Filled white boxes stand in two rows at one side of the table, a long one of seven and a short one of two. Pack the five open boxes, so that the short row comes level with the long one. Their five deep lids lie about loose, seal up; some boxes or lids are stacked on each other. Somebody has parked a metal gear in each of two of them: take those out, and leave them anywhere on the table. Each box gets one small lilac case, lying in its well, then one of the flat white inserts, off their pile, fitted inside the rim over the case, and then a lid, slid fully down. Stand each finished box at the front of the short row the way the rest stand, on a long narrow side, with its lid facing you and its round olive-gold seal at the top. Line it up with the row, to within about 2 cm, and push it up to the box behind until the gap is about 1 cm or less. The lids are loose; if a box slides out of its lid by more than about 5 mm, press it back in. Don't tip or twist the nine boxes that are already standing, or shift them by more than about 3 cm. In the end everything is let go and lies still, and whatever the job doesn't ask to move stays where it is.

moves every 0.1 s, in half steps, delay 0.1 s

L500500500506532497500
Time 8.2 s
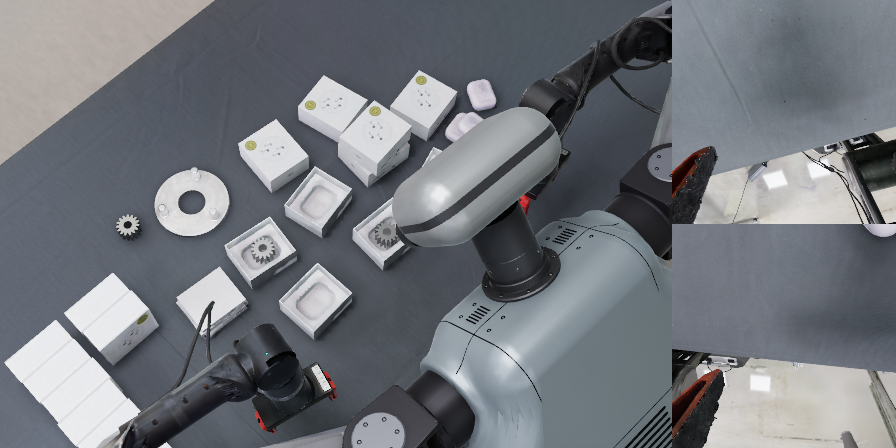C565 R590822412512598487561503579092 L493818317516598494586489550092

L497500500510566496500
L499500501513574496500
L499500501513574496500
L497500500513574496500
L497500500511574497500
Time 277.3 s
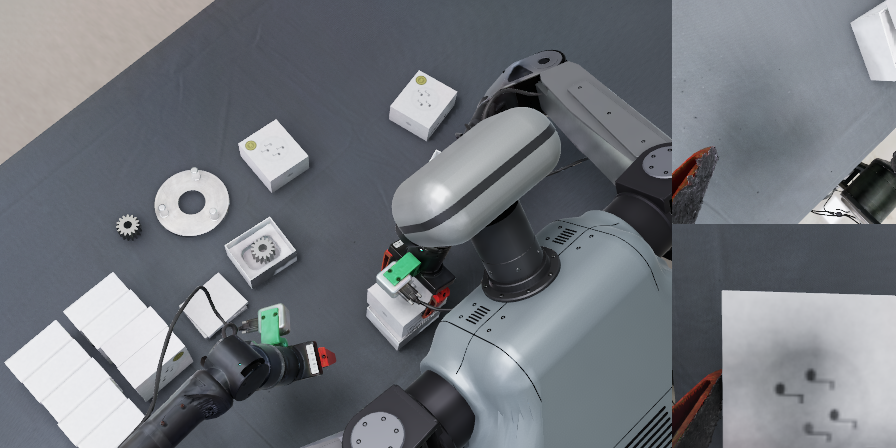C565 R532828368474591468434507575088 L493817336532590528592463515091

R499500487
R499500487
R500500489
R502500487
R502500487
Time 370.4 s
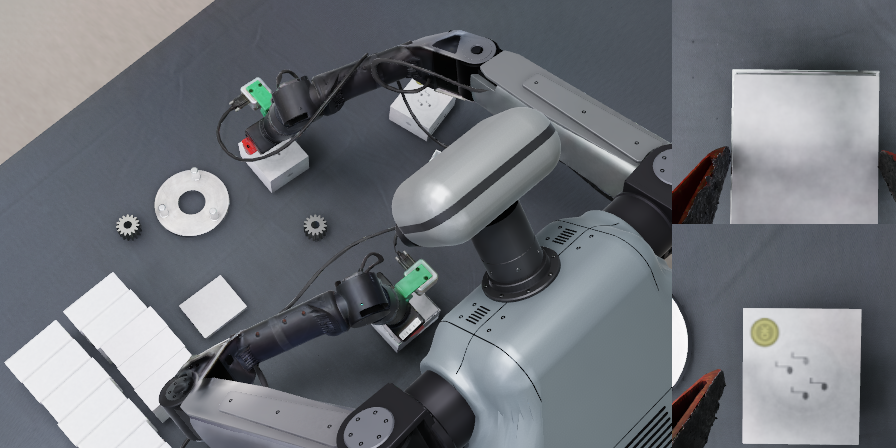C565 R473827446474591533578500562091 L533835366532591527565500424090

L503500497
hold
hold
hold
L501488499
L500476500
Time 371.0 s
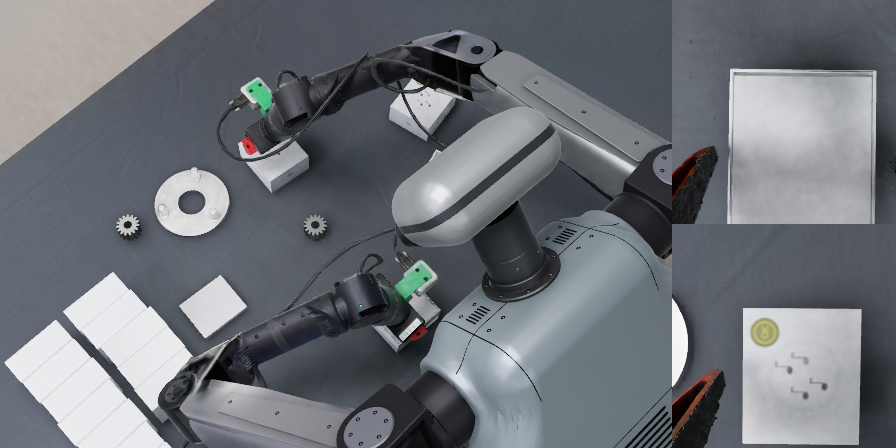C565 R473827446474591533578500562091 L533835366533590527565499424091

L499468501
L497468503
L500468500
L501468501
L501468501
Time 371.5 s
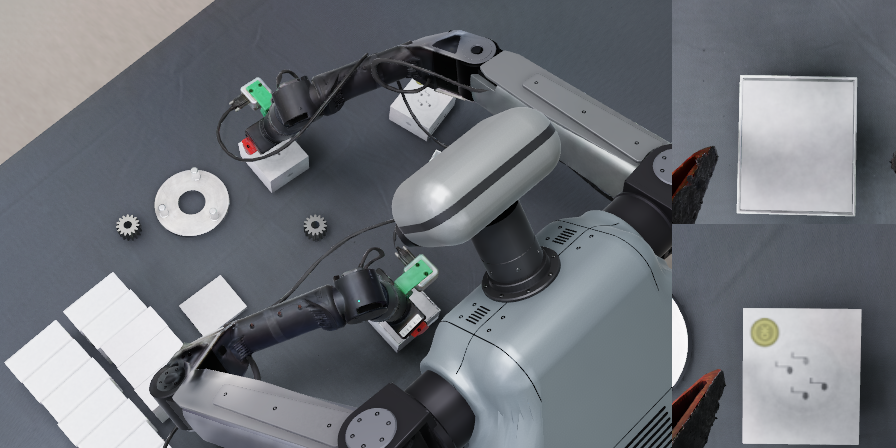C565 R473827446474591533578500562091 L533827366534590528566499425091

L501468501
L501476501
L500488503
hold
hold
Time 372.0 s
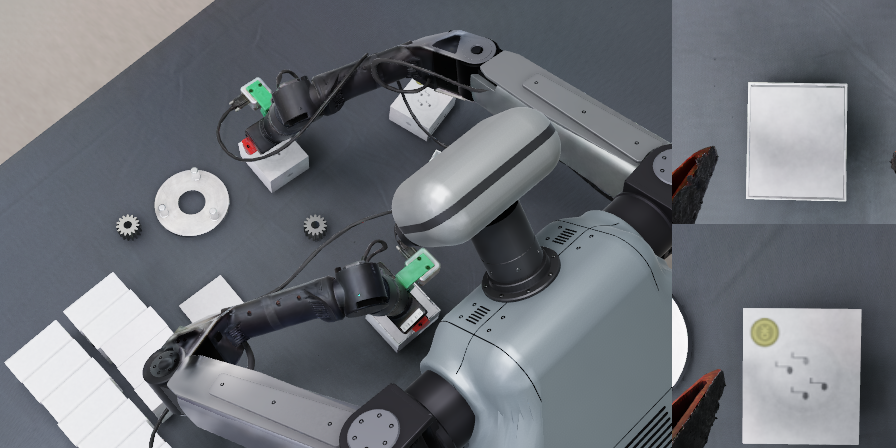C565 R473827446474591533578500562091 L533823366533590528566499424091

hold
L493500496497496500500
L469504485493486498500
L435508468486472494500
L402508451477456491500
L381504438473444490500
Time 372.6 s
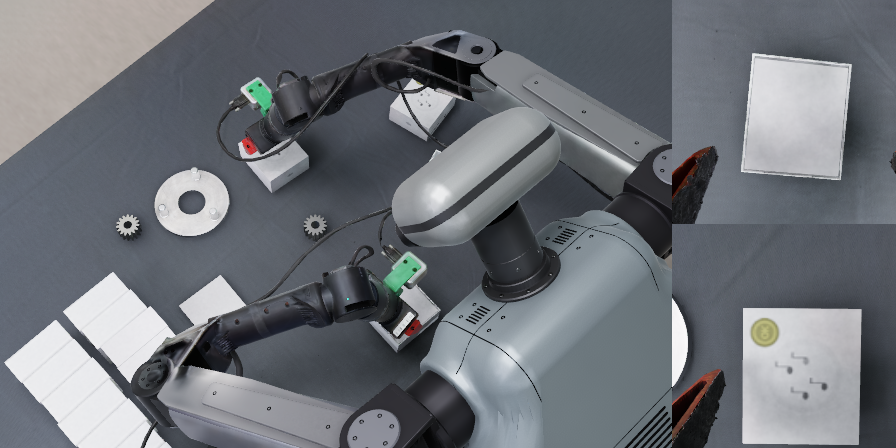C565 R473827446474591533578500562091 L524824360534591524577489437091

L378496429475436488500
L381488421475430486500
L392480421479428484500
L406476427483432486500
L426474435486442486500
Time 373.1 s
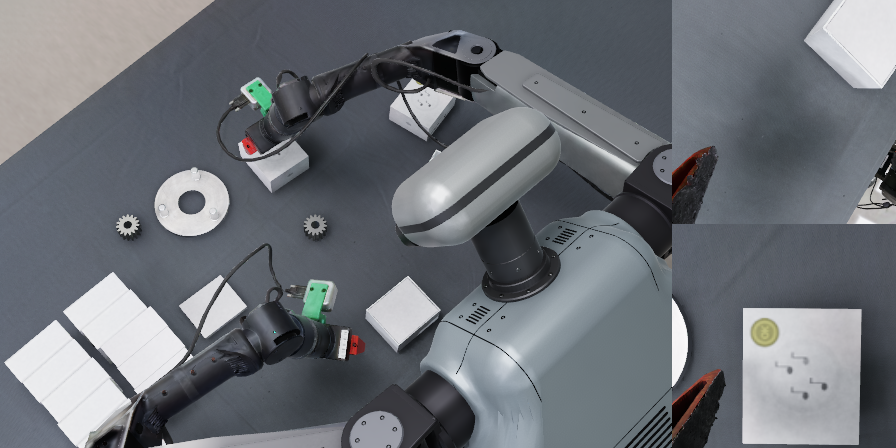C565 R473827446474591533578500562091 L500820343533591525594468492091

L444476451492454489500
L465484470496470496500
L485494484499486499500
L497498497
hold
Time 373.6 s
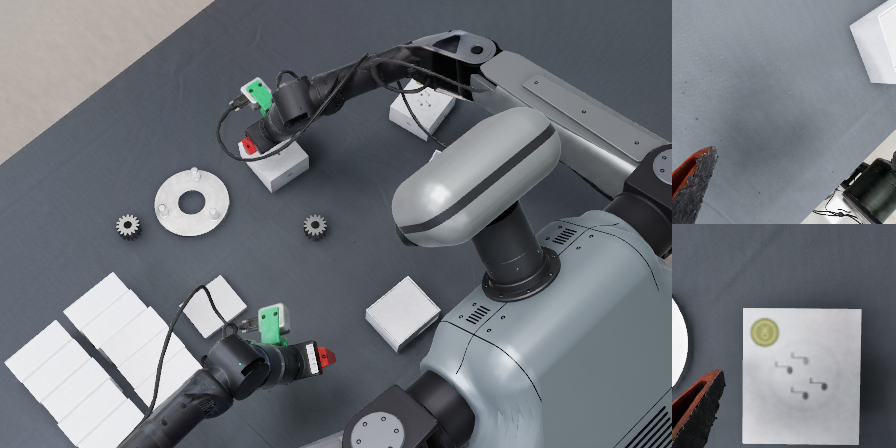C565 R473827446474591533578500562091 L492817336532590528592463514091

hold
hold
R500512503494500506500
R504532507486500517500
R510538510483500520500
R521532513490502510500
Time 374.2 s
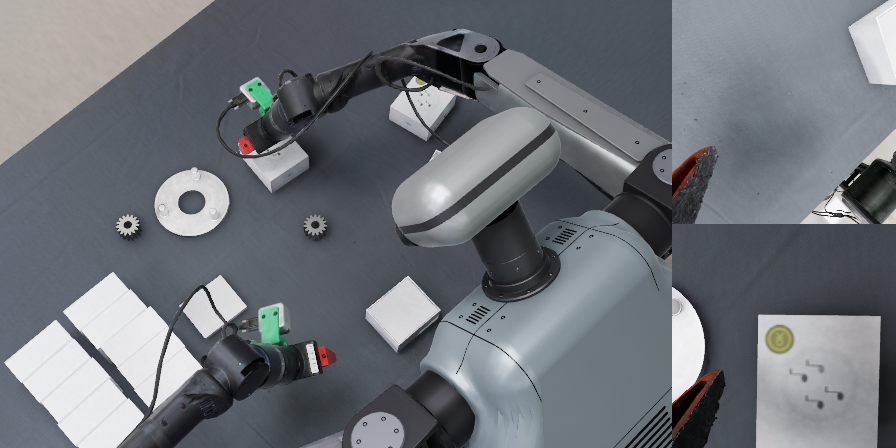C565 R471830446465590526577512562091 L492817336532590528592463514091

R517516509
R506504500
R500502494
R500502494
R500502494
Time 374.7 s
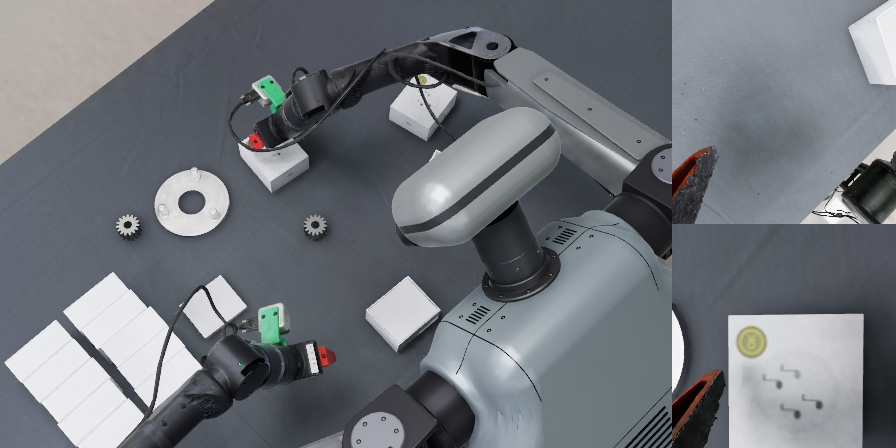C565 R473832448465590526578513561091 L492817336532590528592463514091

R499502496
hold
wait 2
R499508499
R499514496
R496520490
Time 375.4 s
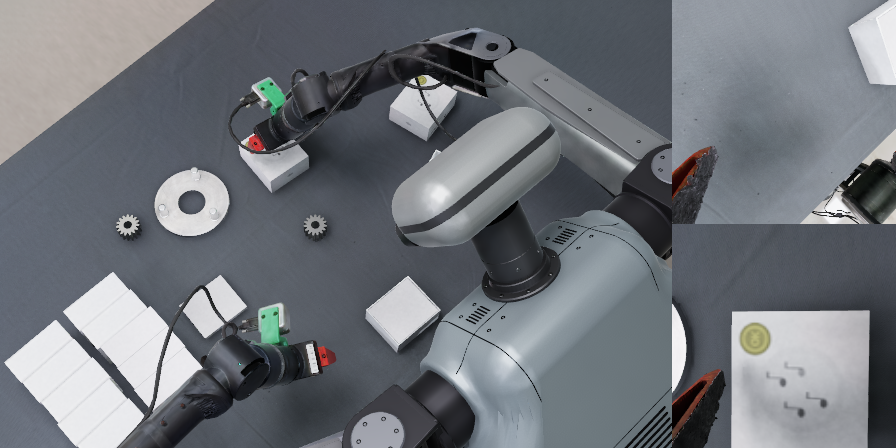C565 R473833447464590526578513562091 L492817336532590528592463514091

R496520490
R492514489
R489508489
R486502489
R485502487
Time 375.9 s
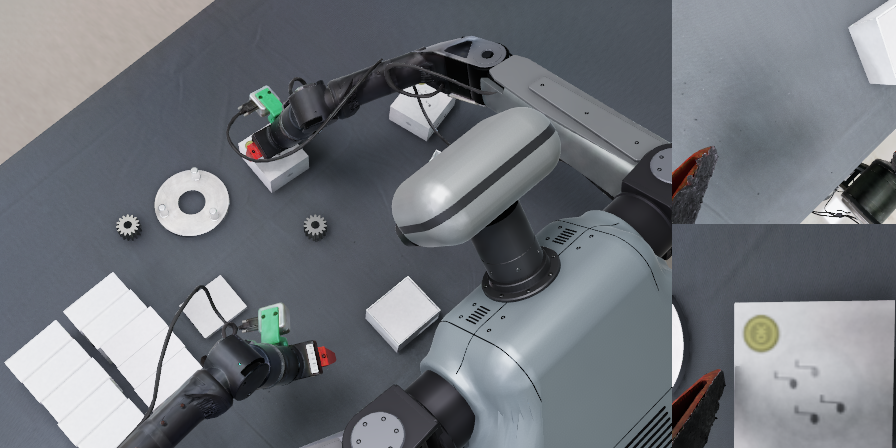C565 R472836445464590526578513561091 L492817336532590528592463514091

R489506491501498499500
R493510493503498494500
R496512496503500494500
R497512494503500494500
R499512496506500492500
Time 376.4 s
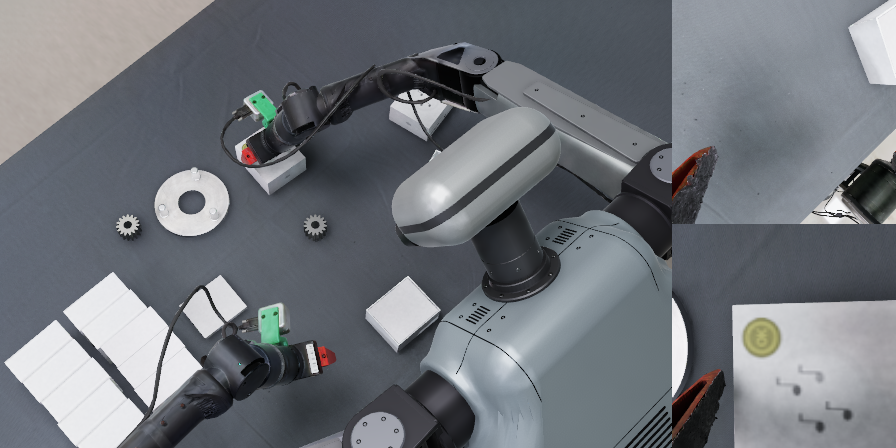C565 R470838444466590527578511562091 L492817336532590528592463514091

R501512499509500489500
R500510497509498489500
R499510496509498489500
R499506496506500494460
R497504494503500497460
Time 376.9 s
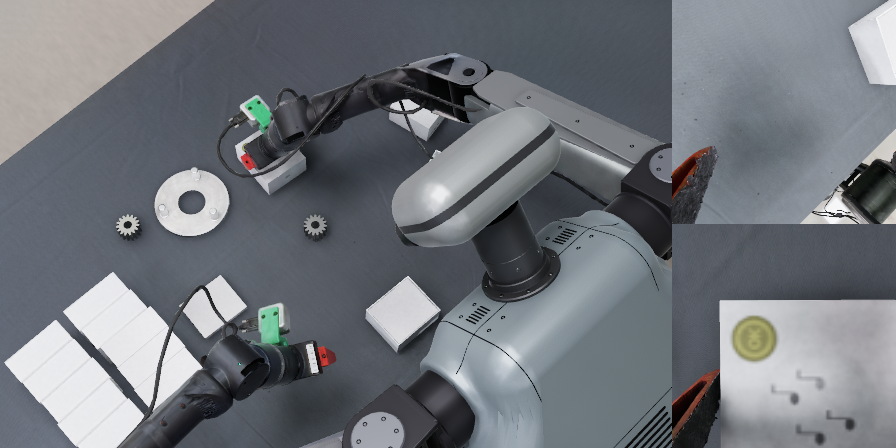C565 R470840445473591533578500563088 L492817336532590528592463514091

R500502497500500497460
R501502499499500499460
R501502499500500500460
R503490500
R503478500
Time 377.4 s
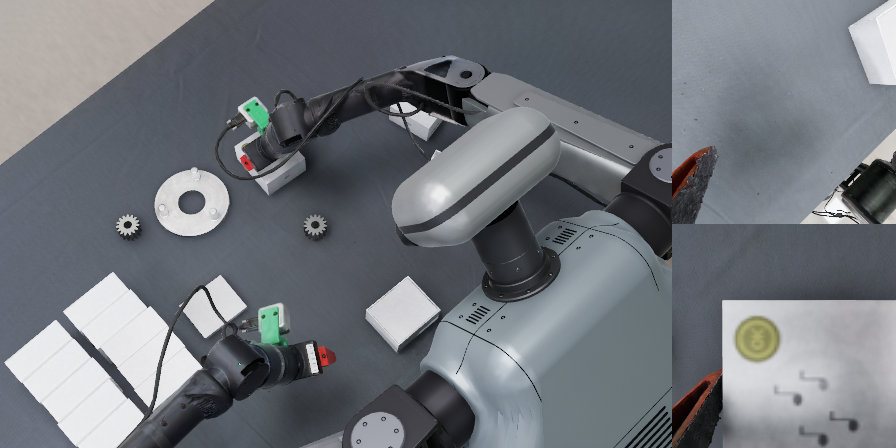C565 R470840445474591533578500562088 L492817336532590528592463514091

R500472500
R497464506
R496458510
R497456508
R497456508
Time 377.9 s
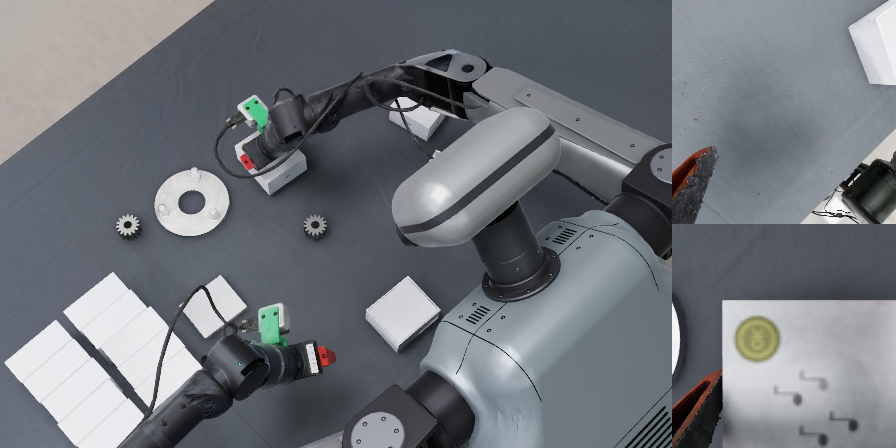C565 R471835443474591532578500563088 L492817336532590528592463514091

R497462508
R497462508
R497460506
R496458507
R497456508
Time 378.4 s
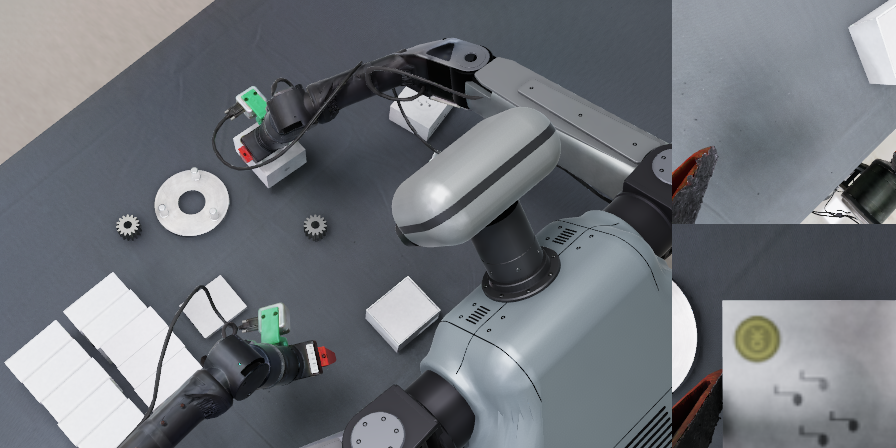C565 R471828443474591532578500563088 L492817336532590528592463514091

R497460508
R497472508
R498484507
R499490504
R499492504
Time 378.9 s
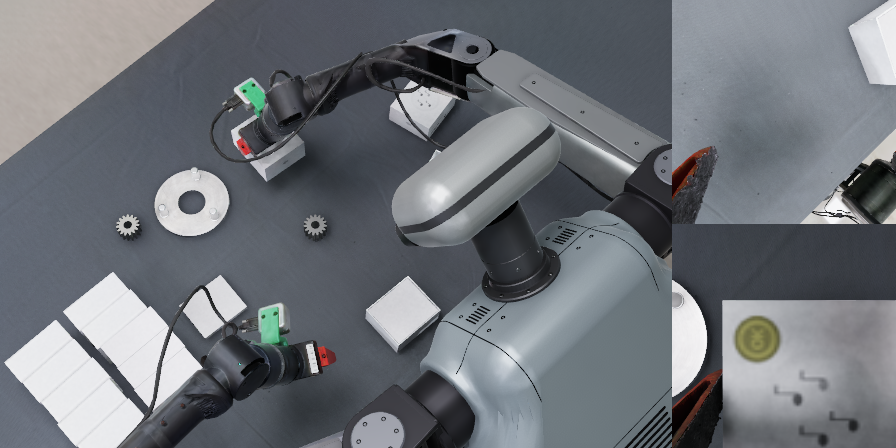C565 R470824444474591533578500563088 L492817336532590528592463514091

R499492504
R499492504
R500492503
R500494503
hold
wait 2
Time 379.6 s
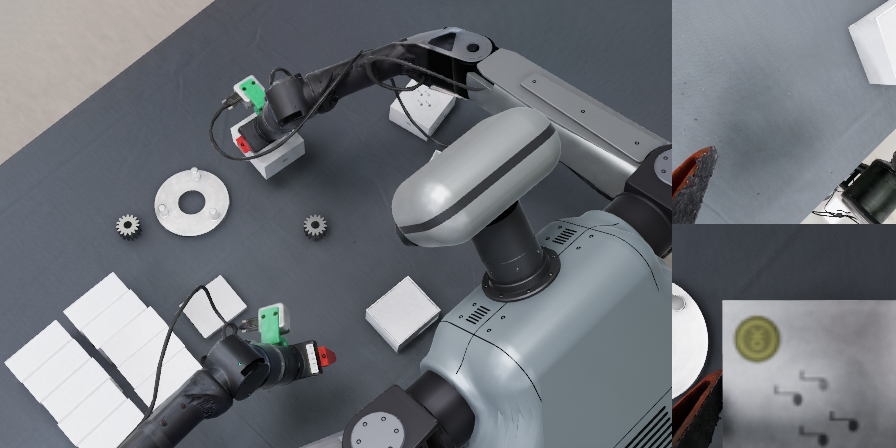C565 R470823444474591533578500563088 L492817336532590528592463514091

hold
R501502496499498499490
R507508485499488499490
R516514470497476497490
R529522455496464496490
R542528443494456494490
R556534429493448493490
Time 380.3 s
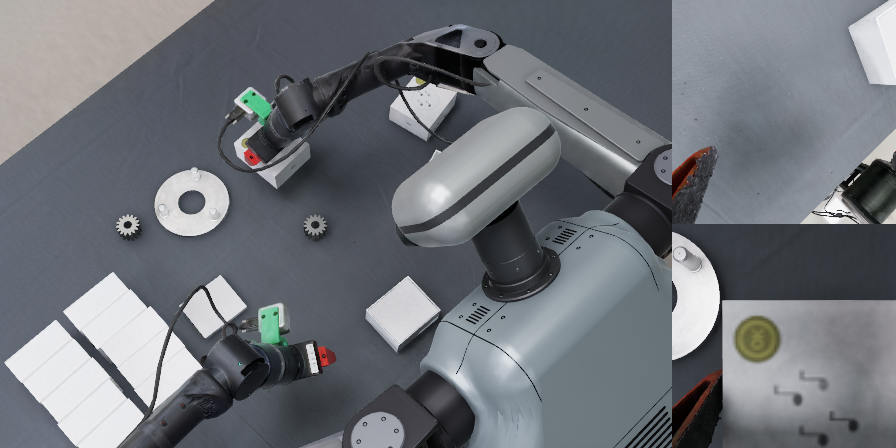C565 R474824436469592525561499580088 L492817336532590529592463514091

R569534419492442494490
R582530409490436496490
R596524404490434498490
R607516398490434501490
R617508394490432501490
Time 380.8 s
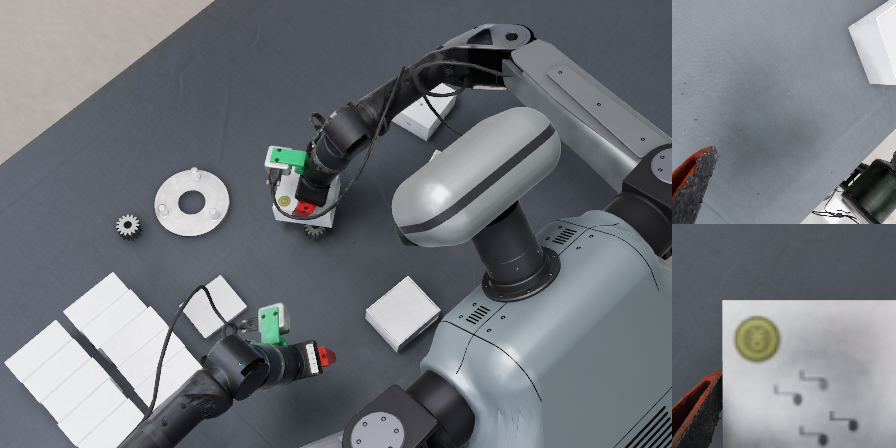C565 R492828411463593500506502600088 L492817336532590529592463514091

R624500395490434504490
R623492400490438507490
R621486407489442508490
R616482415489448508490
R606480428490456507490
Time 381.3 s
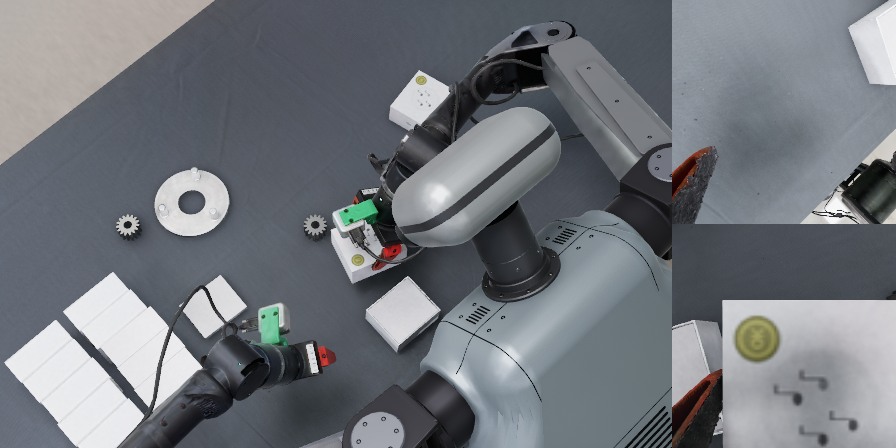C565 R520824386465590473451507587088 L492817336532590529592463514091

R590482440491464508490
R567484454493474507490
R543492472494486503490
R519498488497494500490
R506502494
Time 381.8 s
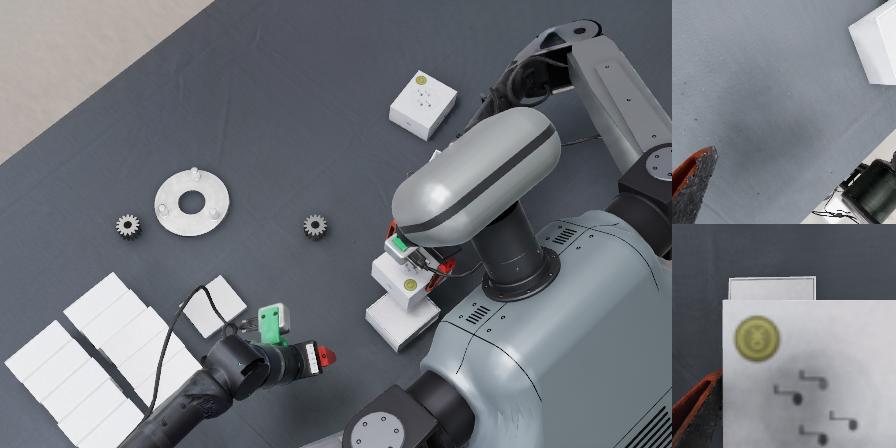C565 R533821378467587463434508575088 L492817336532590529592463514091

R503502494
R503502494
R503502494
R503502494
R501500496
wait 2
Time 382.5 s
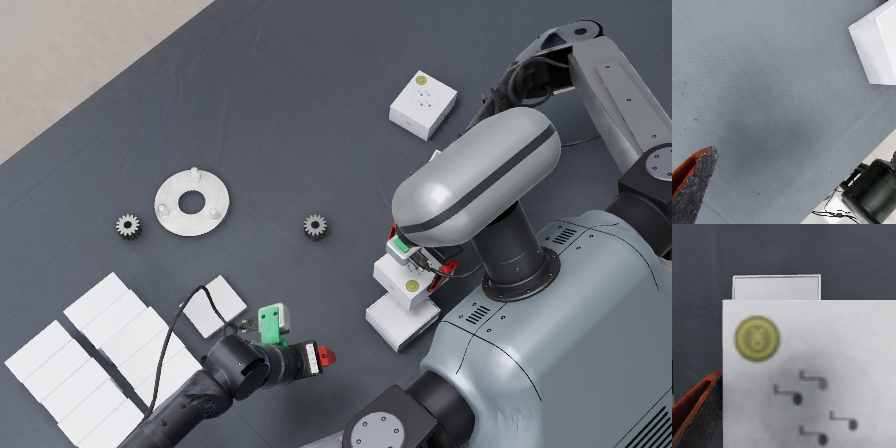C565 R534821377468587462434508575088 L492817336532590529592463514091

hold
R497508489
R492522469500502500490
R491528462
R496518467
R499506484
R497502500
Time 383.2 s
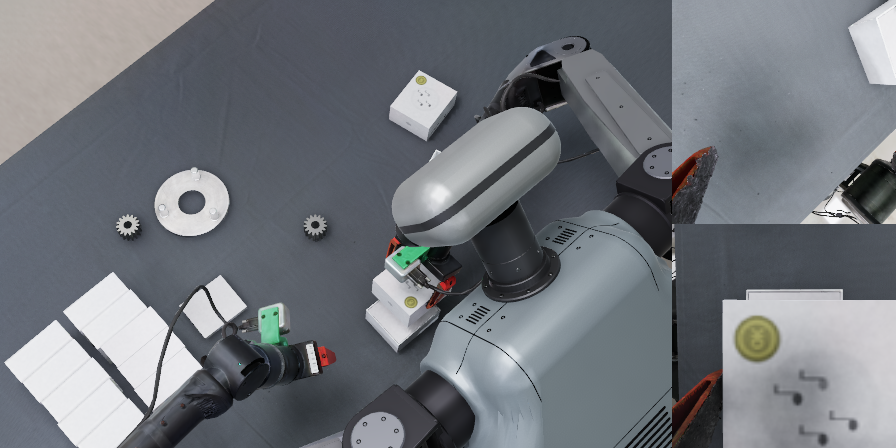C565 R533824371468586461434509574088 L492817336532590529592463514091

R496502504
R496502504
R497502503
R497502503
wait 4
R497504494
R494508489
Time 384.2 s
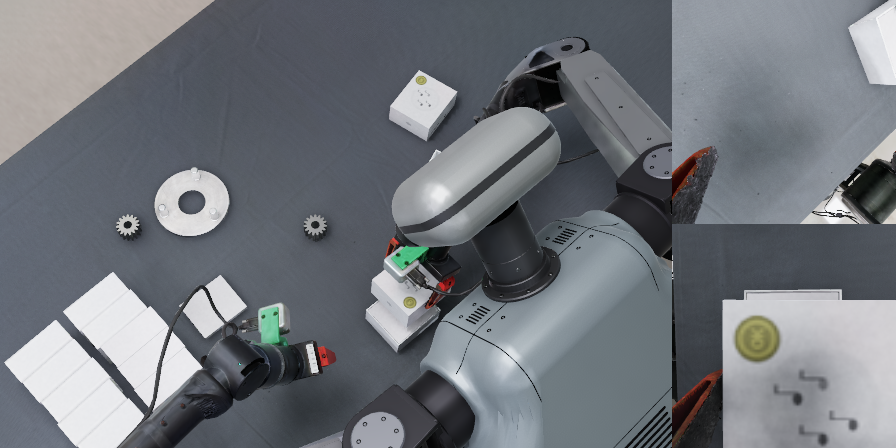C565 R532825371467587462435508575088 L492817336532590529592463514091

R493510482
R495510480
R495510480499500499490
R495510480
R497508486
